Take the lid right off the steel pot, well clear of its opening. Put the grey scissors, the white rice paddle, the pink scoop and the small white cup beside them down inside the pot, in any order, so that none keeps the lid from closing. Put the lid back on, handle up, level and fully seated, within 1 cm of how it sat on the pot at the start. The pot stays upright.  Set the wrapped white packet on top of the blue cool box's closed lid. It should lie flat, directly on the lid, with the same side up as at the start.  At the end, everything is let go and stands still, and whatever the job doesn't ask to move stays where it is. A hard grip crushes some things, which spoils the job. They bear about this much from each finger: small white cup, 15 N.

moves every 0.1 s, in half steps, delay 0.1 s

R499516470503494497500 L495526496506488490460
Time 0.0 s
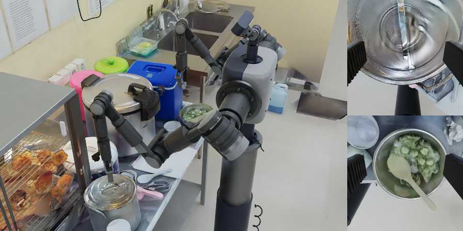C534 R512785753505600496542501591074e562759757 L431785562504600499469503595075e480761565

R502532444507490495500 L488552495513476482460
R501546415508484491500 L495552496509484486466
R501556396509480489500e485520456 L503544500504496495485
R501560386511478491500e486520452 L503538503
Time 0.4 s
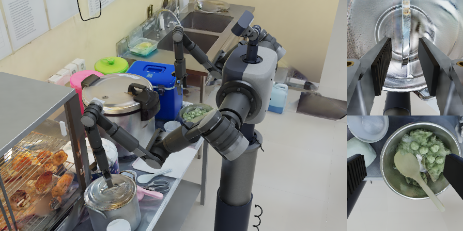C534 R511792740510600501535495594074e560762751 L430795561513599505459500591028e480762563

R503562393515478492500 L505534504e511524478
R501574399514480499500 L505518504498500499471e504518477
R501586405513480503500 L503506497498500499471
R506594424508486506500e530536470 L497500500500500500482
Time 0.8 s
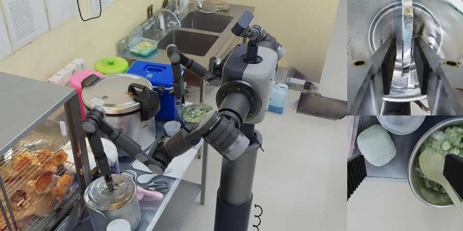C534 R509809716510598515520484597074e560768739 L431800561513599505459501591009e482765561

R508596441501494508500e544534488 L499500502500500500492
R510578472501498506500 L499500502500500500492
R510560485501498506500 L499500502500500500492e496506483
R509532495 Le496506483
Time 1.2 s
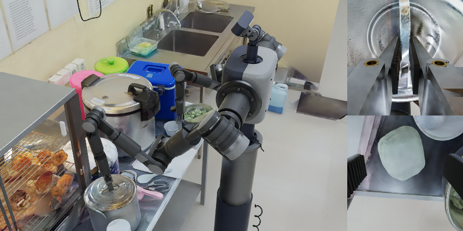C534 R509824707503599515518485597074e566774735 L431800562513599506458500591009e482766560

R510510501
R503500503
R502500504
R503500505
R505500504
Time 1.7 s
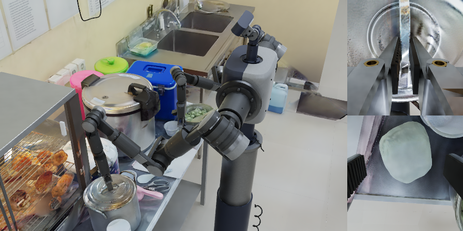C534 R510827706503599515517485597074e569776735 L430800562513599506458500591009e482766558

hold
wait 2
R505512507491484498500 L502486501
R512526510484468494500 L503470500
R516530516487472494500 L503448497
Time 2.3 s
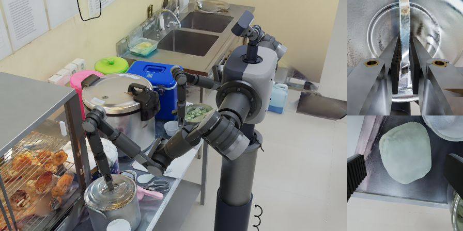C534 R511829707503600509504490599074e571775739 L431798561514599505458501591009e480765559

R513528516491478495500 L504432495
R510530513495490496500e514490530 L518430525
R508534509e512492523 L531434557
R506536508 L537460578
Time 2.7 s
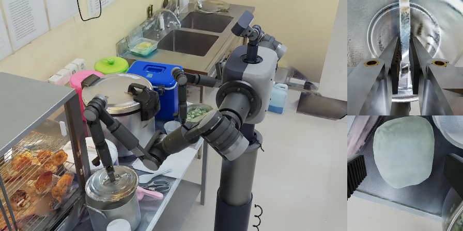C534 R512835709504600505495496600074e575775744 L435786564514599505458502591009e478760563

R505536504 L537484586
R503532503 L533494569e526500535
R504532501 L526496550e516502518
R504520501 L512498523
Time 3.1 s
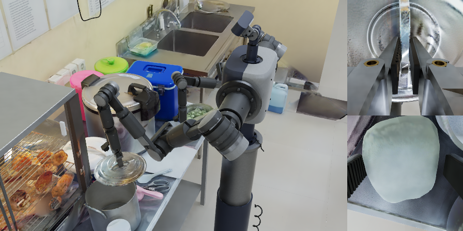C534 R512841709504600505495496600074e577775745 L441781579513599506458500591009e482758572

R504506501e501494508 L504498508
R502502501500500500460e498492512
R500500503500500500460
R503500500500500500460
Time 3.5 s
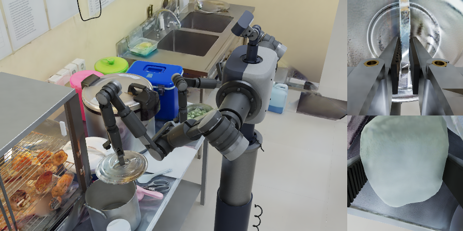C534 R513843710504600505495496600065e577775746 L442781581513599506458500591009e483758573

R504502501501500498460
R503500500500500500460
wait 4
R501480498 L521502528
R503460497 L541504557
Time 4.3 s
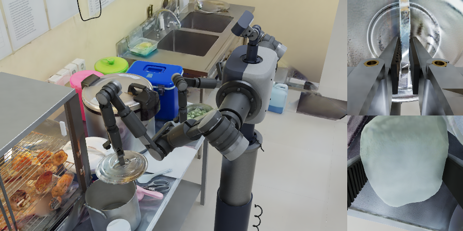C534 R514842709505600505495495600065e576774746 L444781583513599505457501590009e484759573

R499430492501500496490 L558508583
R500408487501500490490 L569512595
R492388494501500490490 L573518597
R489378501501500490490e421446504 L573522597
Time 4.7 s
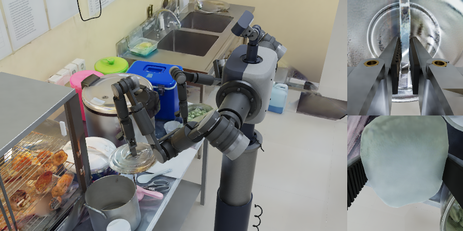C534 R516828708512599506495495600065e570770746 L456783600513599506457501590009e487762574

R478378520502500494490e426436517 L573526597500504497492
R469382540506500499490 L569530595501504496492
R466384547506500502490 L569534595
R466386553506500505490 L569536595500502497492
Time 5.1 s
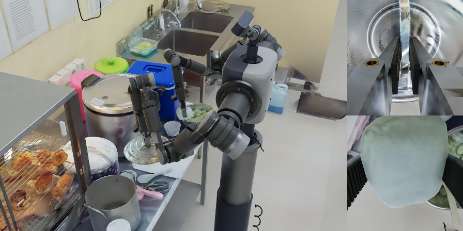C534 R513803713516598508495493600065e556758748 L470788622515599507458500591009e490764574

R465388554506500508490 L569536595e487490503
R467390556505500509490 L567536595500502497492e482482506
R462396564505500512490e480412551 L564536592
R456402575507498516490e493406562 L565534594501502498492
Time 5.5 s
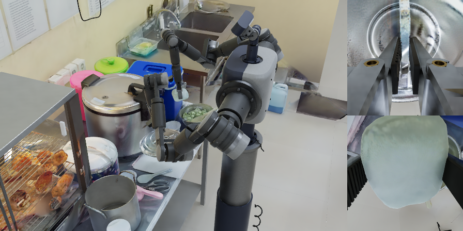C534 R507780724511599511494489599065e548744754 L486796643518598507458501591009e488761576

R450420594508498515490 L566542592e472458521
R447438601505500512490 L559550586498500499492e469448524
R446462606502502510490 L542576569
R443482609502502507490 L530600548
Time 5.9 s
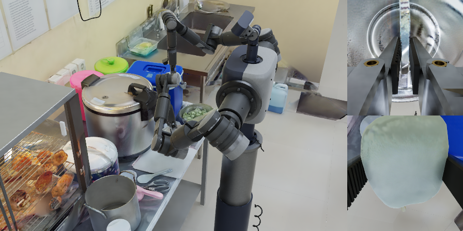C534 R494765746501599515493485599065e549728766 L500809665519598509458500591009e484754581

R448494603 L521606528
R455500595 L511604515
R465502570 L509582505
R477500549 L507560501
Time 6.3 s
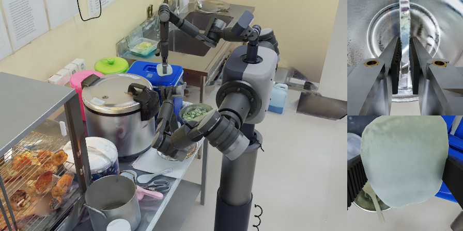C534 R484765765500599516495484599065e551722770 L503829669519598508458500591009e485754582

R488500524 L506544499
R498500506 L504536498
L503520500497502500522
L502506501497502500522
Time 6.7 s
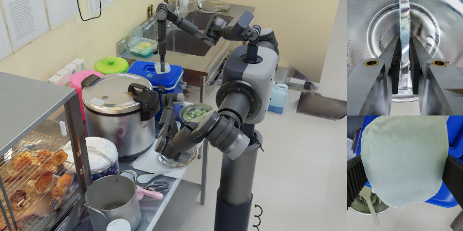C534 R483765768500599515495485599065e551720771 L504836670519598509458500591010e488758581

L500502503497500500520
L500500500497500500505
hold
hold
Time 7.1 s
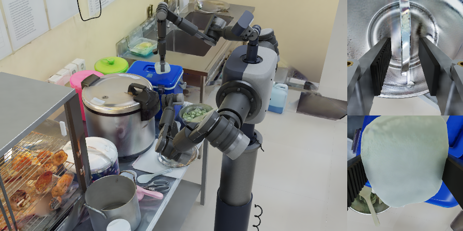C534 R483765768500599515495485599065e551721771 L504836670520598509458500591029e487758581

hold
R500518500 L492474494500500500500
R503538500 L485446490
R506538499 L459454465499506502505e493512481
R504530498 L436472436496510502505e490524465
R501524498 L436492423496510499500
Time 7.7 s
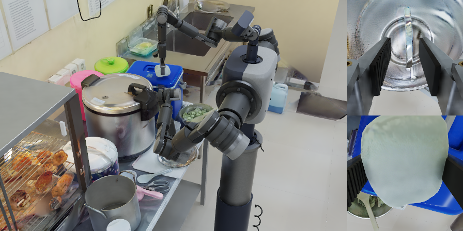C534 R483771768499599516495484599065e553723771 L497827662519598507463501593032e485758577

R502524501 L429506420496512502500
R502516501498500499514 L424512413495510503500e477520447
R503506500498500499510 L423512415493510505500e484520450
R500500500500500500510 L440510429494510501500
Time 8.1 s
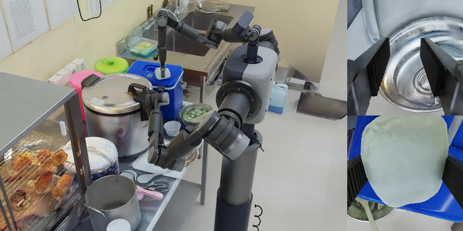C534 R483774768500599516495484599067e554725771 L483828647518598502471503596033e480761568

R500500500500500500506 L445508435496508502500
L456506450497506503500
L468504463496504502500e501510483
L483502480e508510496
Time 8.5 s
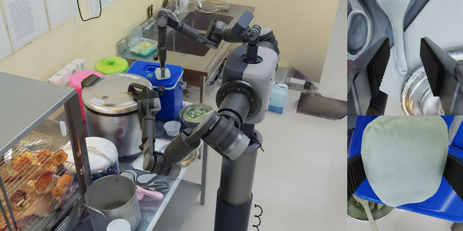C534 R483774768500599516495484599072e554725771 L472830634516599497477506597033e476763560

hold
hold
hold
R504486498 L518518507500494500500
R508474496 L534538513500486500500
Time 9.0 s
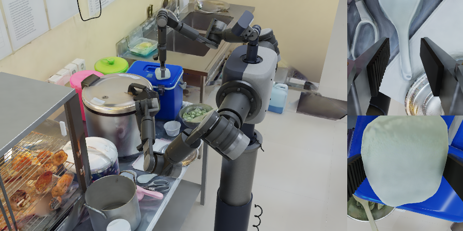C534 R483774768500599515495485599072e553725771 L472831633516599497476507597033e477764559

R508464496 L536546507498488499500
R509462495 L530546502498492499500
R514440499 L521544497e534528497
R519420505 L515540492e531528494
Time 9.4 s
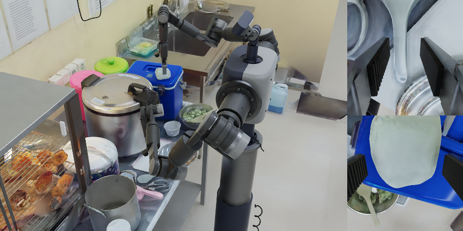C534 R486767767500599515494485599072e553722772 L478840635516599498469507595033e482769559

R512418529 L514524496
R506426546 L505506497
R507442542
R504456532
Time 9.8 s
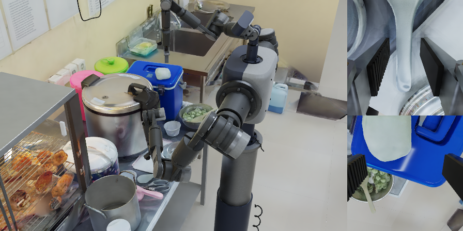C534 R488750773499599515494485599072e553712774 L480844634517599498469507595033e486772559

R502478517
R499492504
hold
hold
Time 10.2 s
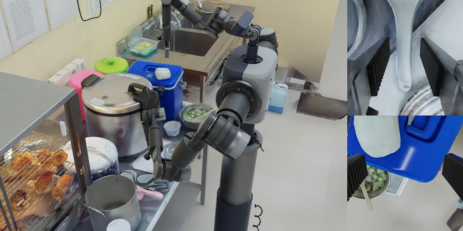C534 R488747776499599515495485599072e553709775 L480844634517599498469507595033e486772559

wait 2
L500502500
L501504498
L501506498
L501506498
L501504498
L501504498
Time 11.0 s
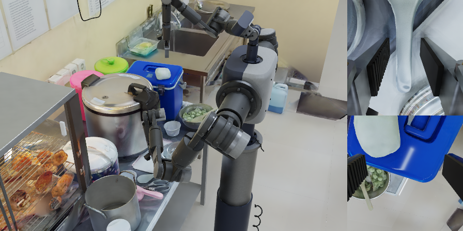C534 R488747776499599515495485599072e553709775 L480844634517599498469507595033e486772558

hold
L500504497
L500506500e510506503
L500506500e512506505
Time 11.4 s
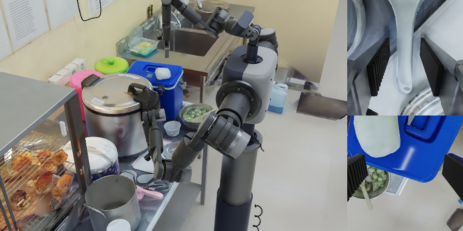C534 R488747776499599515495485599072e553709775 L480845633516599498469507595033e487772558

L504504501
L500500500
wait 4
L502498501
L500498500500500500467
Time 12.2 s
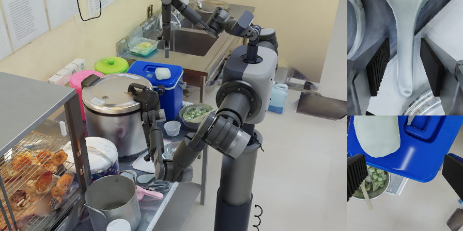C534 R488747776499599515495485599072e553709775 L480846633516599498469507595033e488773558

L499498502500500500467
L500500500500500500479
L500500500500500500480
L500500500500500500480
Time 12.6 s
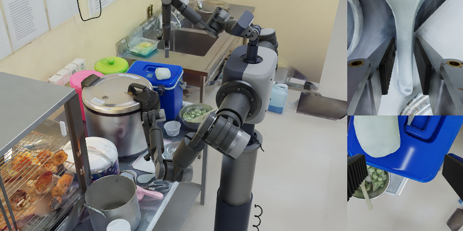C534 R488747776499599515495485599072e553709775 L480845634516599498469507595021e488773559

L500500500500500500480
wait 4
L507480504
L513460506
L510430506
L507408504
L484394494
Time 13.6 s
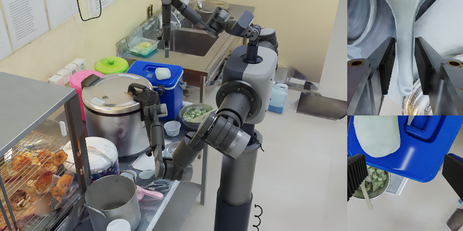C534 R488747776499599515495485599072e553709775 L482835633517598497469508595021e487771560

L463388482
L454386477502500504490
L454386474
L450394463
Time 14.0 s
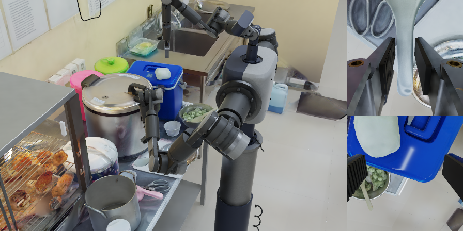C534 R488747776499599515495485599072e553709775 L475809628517599497469508595021e479764562

L443400453502500504490
L434428429e442464454
L431454414500498503490e444474433
L427482397498498506490
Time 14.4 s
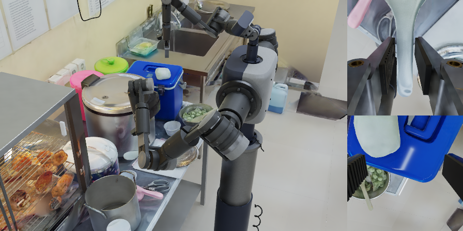C534 R488747776499599515495485599072e553709775 L463793614515599497469507595021e470758555

L431502393
L435512391
L435514388497498503490
L435514388e497512417
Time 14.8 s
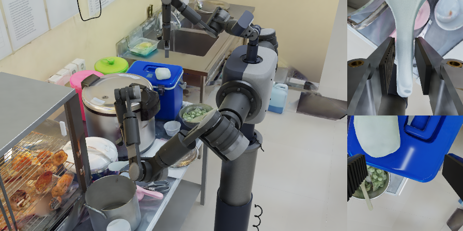C534 R488747776499599515495485599072e553709775 L449794592512599497470507595021e465758537

L437514388497498503490e503512419
L446514403
L449512411
L461510428499496502490
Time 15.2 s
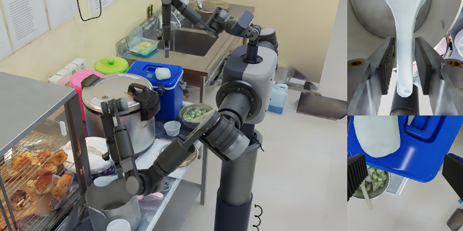C534 R488747776499599515495485599072e553709775 L437796571511599496470507595021e464759522

L474506450
L488502474e505504488
L496500492e505506504
hold
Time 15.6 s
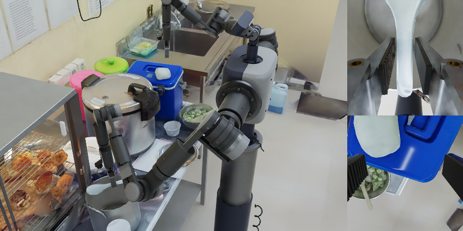C534 R488747776499599515495485599072e553709775 L434797565510599496468507595021e464759515

hold
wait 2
L503532500
L504562498
L511588493499500502490
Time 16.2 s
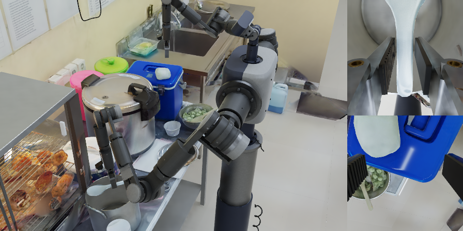C534 R488747776499599515495485599072e553709775 L434803565510599497468506595021e467762514

L515606492
L518614491e551550485
L516614490e553548492
L518600494
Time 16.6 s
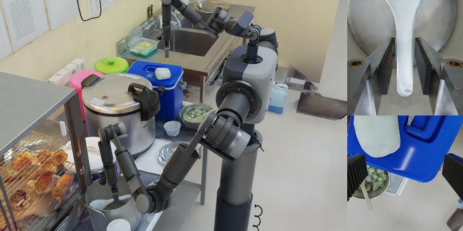C534 R488747776499599515495485599072e553709775 L435826564508600496468506595021e476770510

L516590493
L511566493
L509546495
L508536496
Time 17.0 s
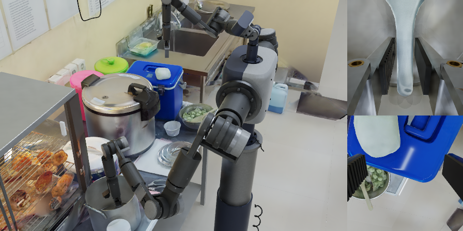C534 R488747776499599515495485599072e553709775 L437839563509599496468507594021e482774509

L505534497e519514505
L503520497500502500515e514510509
L504506501501500498515
L502500501500500500514
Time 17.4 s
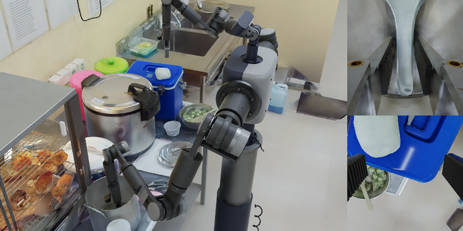C534 R488747776499599515495485599072e553709775 L438845562509599496469507595030e484776509

L500500500500500500505
hold
hold
L496468502
L495438503
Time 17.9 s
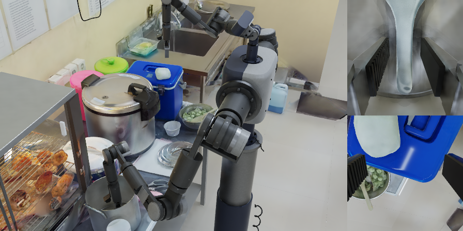C534 R488747776499599515495485599072e553709775 L439844562510599495469507595034e484776509

L486404507
L484384507
L480376512e462474546
L480376512e461472556
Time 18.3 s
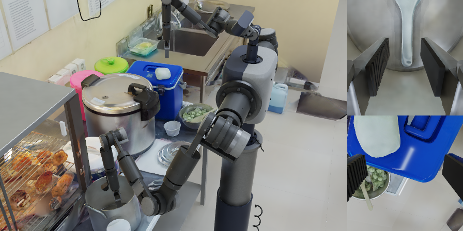C534 R488747776499599515495485599072e553709775 L437821562511599494469509595034e476771514

L488378521
L489378525
L517402551502506501500
L545428577502512501500
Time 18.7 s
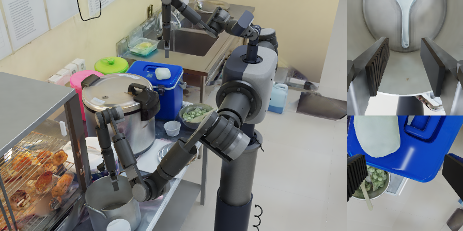C534 R488747776499599515495485599072e553709775 L437796568510599495469508595034e471766528

L569466592504516501500e518508593
L578494597504518501500e554530616
L587522596504518498500
L590538598504516495500e577536585
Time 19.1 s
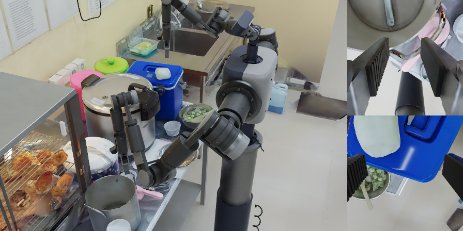C534 R488747776499599515495485599072e553709775 L449793583508600494479507597034e475767545

L587562589504516495500e550532524
L570576566501516498500
L562592554500514497500
L555602546500514497500
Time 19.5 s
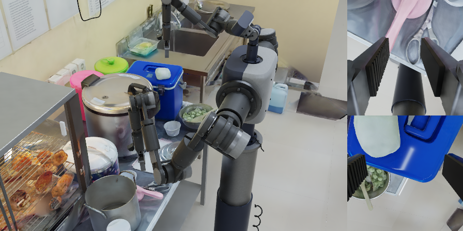C534 R488747776499599515495485599072e553709775 L465806601509599496490505599034e488775553

L550596537500512497500e526526472
L547588531498512499500e518520476
L532566521498510499500
L524548512498506499500
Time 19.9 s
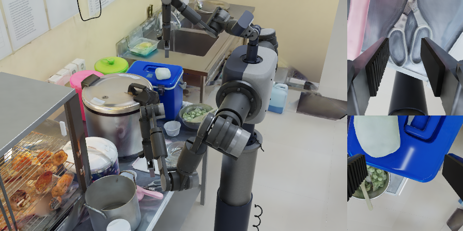C534 R488747776499599515495485599072e553709775 L475826610510599496500504600034e494780550

L512524507
L506506499
Le491496495
Le491496495
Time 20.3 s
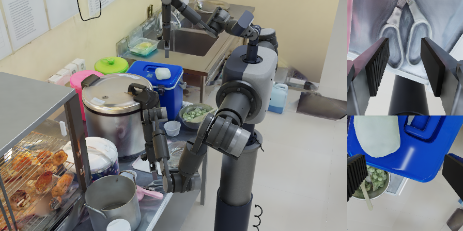C534 R488747776499599515495485599072e553709775 L477830611510599495501505600034e496781549

hold
hold
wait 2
L513522500
L528542500500498500500
